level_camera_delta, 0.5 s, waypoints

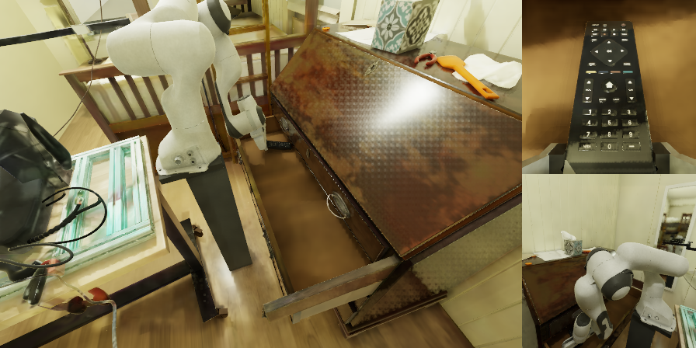R -37 719 954, 29 96 -2, 2 -3 -100, 55. Camera 772, -6 70 71, 100 9 0

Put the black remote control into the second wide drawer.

R500515501503501502459
